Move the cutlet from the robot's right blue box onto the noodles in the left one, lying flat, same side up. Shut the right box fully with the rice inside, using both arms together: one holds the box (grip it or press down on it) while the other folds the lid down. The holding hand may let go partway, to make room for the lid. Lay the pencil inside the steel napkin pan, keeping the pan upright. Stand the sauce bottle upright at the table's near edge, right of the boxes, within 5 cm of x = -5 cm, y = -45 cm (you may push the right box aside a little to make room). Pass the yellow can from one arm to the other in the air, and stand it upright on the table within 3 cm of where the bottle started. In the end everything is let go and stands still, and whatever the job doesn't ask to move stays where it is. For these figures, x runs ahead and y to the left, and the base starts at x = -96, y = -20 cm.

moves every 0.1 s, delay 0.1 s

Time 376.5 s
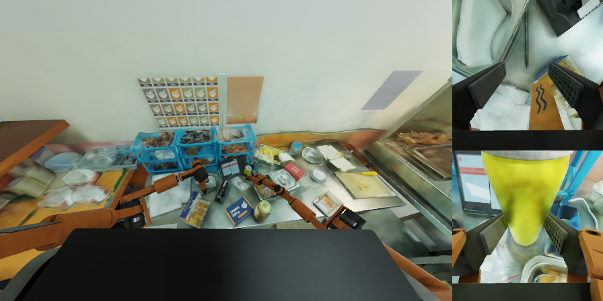C547 R541723397459558571587500550053e606643275 L457715355497600507544508411064e402629297 E500547

R501502501 L501503498
hold
hold
hold
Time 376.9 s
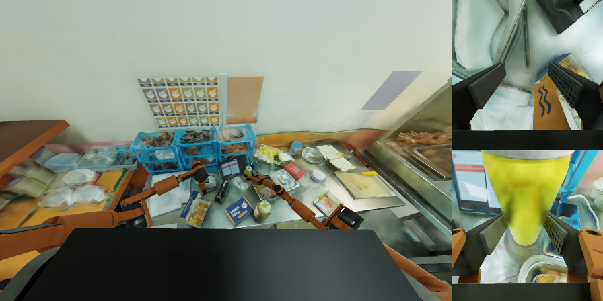C547 R542724397460558571587501549053e605643275 L457716355497600507542508410064e403631295 E500547

hold
R500502500
R500504500
R500505500
R499505500
R499503500
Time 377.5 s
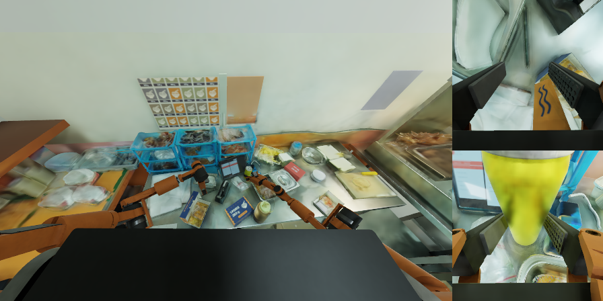C547 R542726397460558571587500549053e604643276 L457716355497600507542508410064e403631295 E500547

R500503500
R500505500
R500506501
R500505500
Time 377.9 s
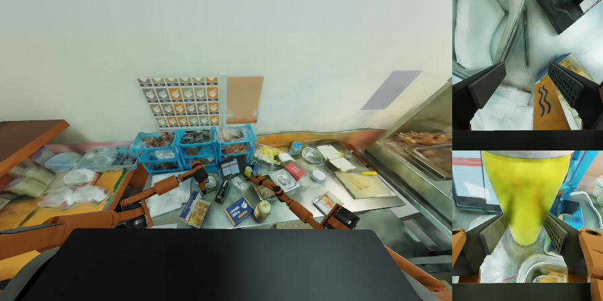C547 R542727398460558571587500550053e602643276 L457716355497600507542508410064e403631295 E500547

R499503500
R500504500
R500505500
R499506499
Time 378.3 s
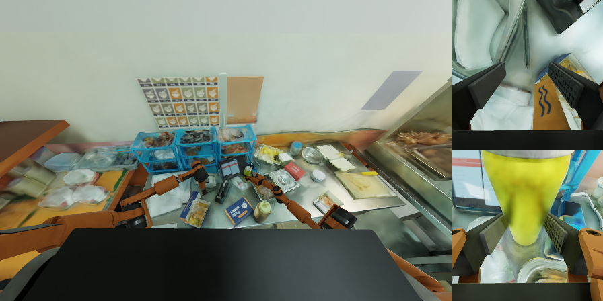C547 R541727399460557571587500550053e600643276 L457716355497600507542508410064e403631295 E500547

R500500500
R500500500
R501502500
R500501499
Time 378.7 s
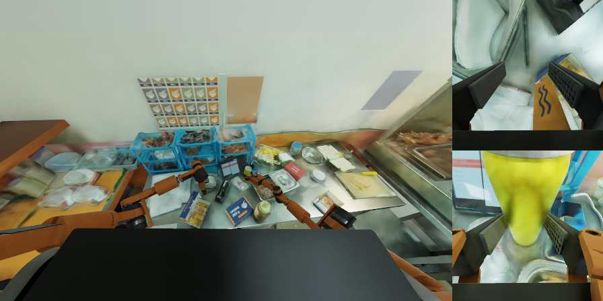C547 R541727399459557571587500550053e599643276 L457716355497600507542508410064e403631295 E500547

hold
hold
hold
R500500500500500500521 L499509501499497500460
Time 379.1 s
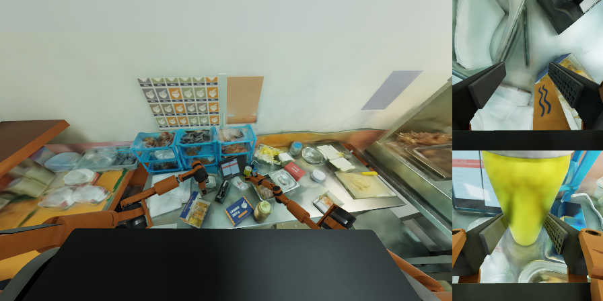C547 R541727399459557571587500549053e599643276 L457716355497600507542508410064e404631295 E500547

R500500500500500499521 L497519502499494501460
R500501500500500500519 L498523502500493500464
R500501500501499500508 L499524501500494500484e514506492
R505493491 L498523501499497500500e514505493
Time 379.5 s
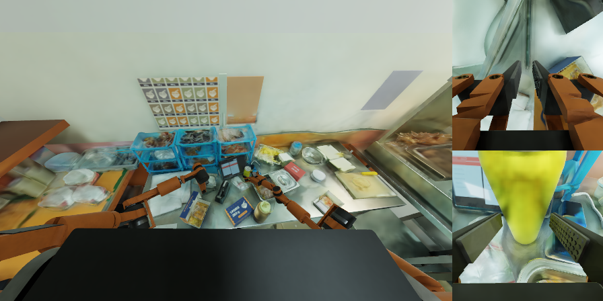C547 R541727399459557571587500550071e601643275 L456724355496600506550508413017e406632295 E500547

R509486482 L500521501
R518482477501499497500 L500518501
R518479475501498497500 L499516501
R519481479501499497500 L500512501
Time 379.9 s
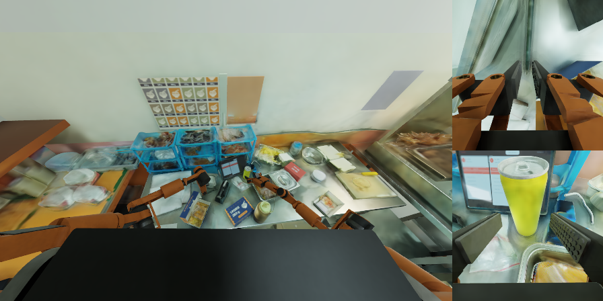C547 R544721391459557571587502549071e612644269 L455732356496600505551507414017e411633293 E500547

R515484483 L500511501
R508488486 L500510501
R506489490 L500508501
R504495495 L500504501
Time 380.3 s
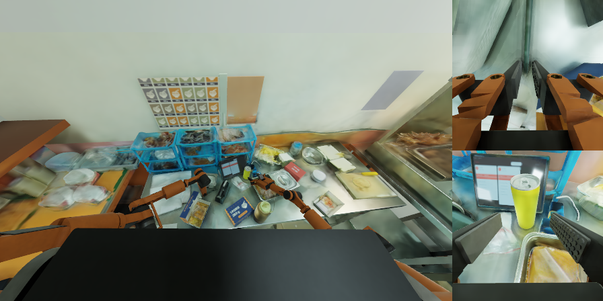C547 R549714384459557572587500549071e616646258 L455737355496600505551506414017e412633293 E500547

R502500498
hold
hold
hold
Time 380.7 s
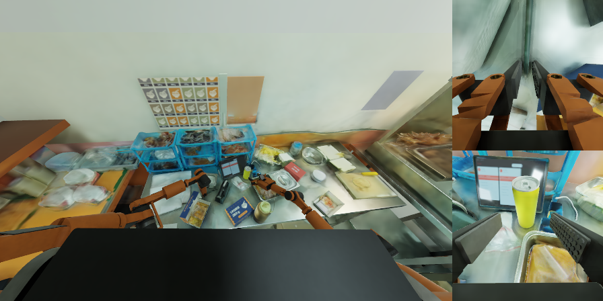C547 R550713383459557572587500549071e617646257 L455738355496600505551506414017e413632293 E500547

hold
L500502500
L500504499
L500505500
L500504500
L500500500
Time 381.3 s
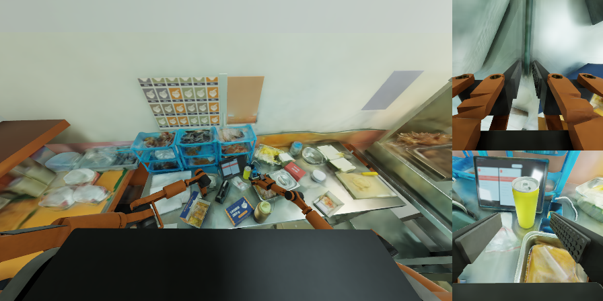C547 R549712384459557572587500550071e617646257 L455738356496600505550506414018e413632293 E500547

L500500500
L499502499
hold
hold
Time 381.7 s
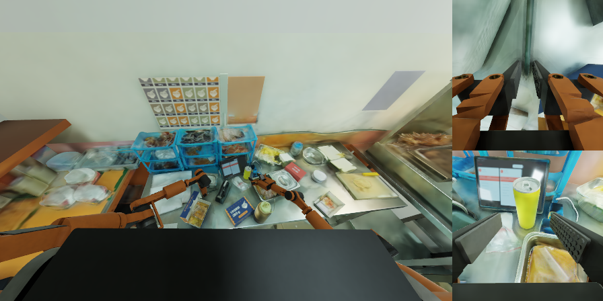C547 R550712383459557572587500550071e617646257 L456738356496600505550507414018e413632293 E500547

L500500500500500500481
L501500500500500500481
L500501500500500500491
L500501500499500500494
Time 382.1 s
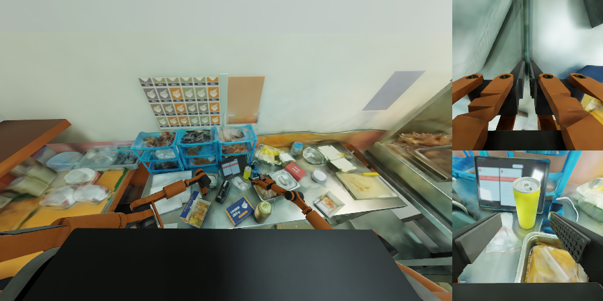C547 R550712383459557572587500550071e617646257 L456738356496600506551507414007e413632293 E500547

L500500500500500500494
L499500500500500500494
hold
hold
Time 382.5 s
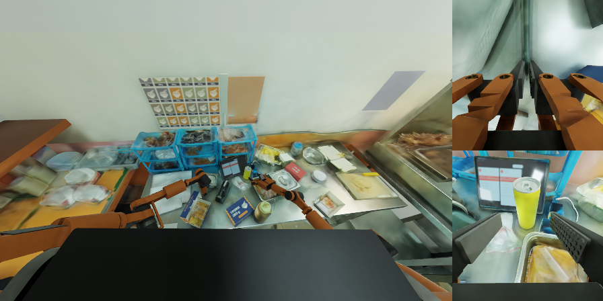C547 R550712383459557572587500550071e617646257 L456738356497600505551506414007e413632293 E500547

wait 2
L501489499
L501478499
L501469500501503500494
L500464501501506500494
L496460515505516500494
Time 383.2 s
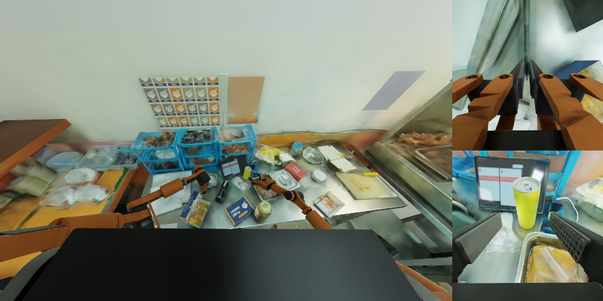C547 R550712383459557572587500550071e617646257 L456728356497600506548507413007e409632293 E500547

L492456528509525500494
L489466535509522502494e483493508
L489478536507517503494e495493509
L492488530506513502494
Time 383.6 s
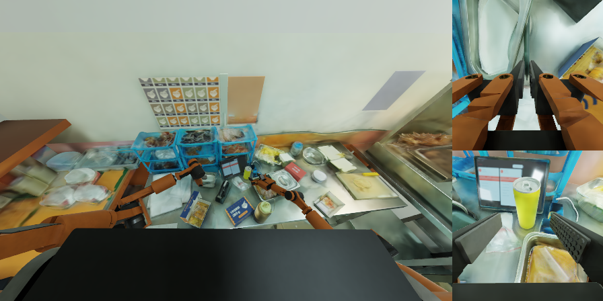C547 R550712383459557572587500550071e617646257 L452714366498599517519517403007e401630296 E500547

L493492526505510502494
L494496520503508502494
L497497517503507502494
L498499509502504501494e503502498
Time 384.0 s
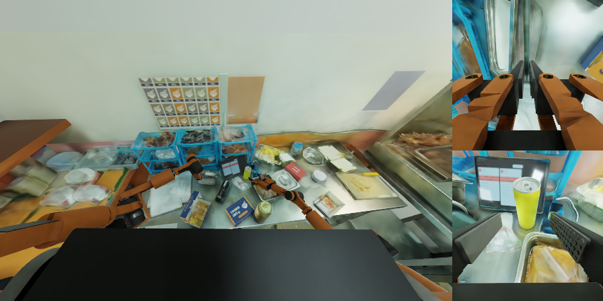C547 R550712383459557572587500550071e617646257 L450710376498597523504523403007e400627300 E500547

L499499503e504504496
L500500500
hold
hold
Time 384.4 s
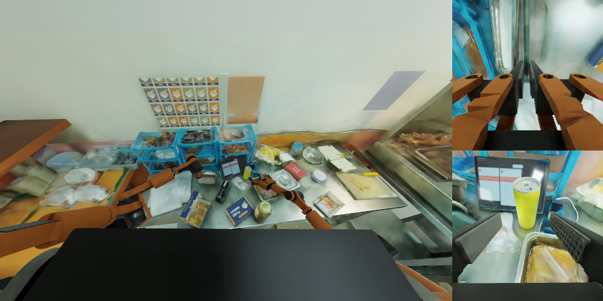C547 R550712383459557572587500550071e617646257 L449710379498597525502525403007e400627299 E500547

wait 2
L502507501
L503514501
L502516500
L501515500
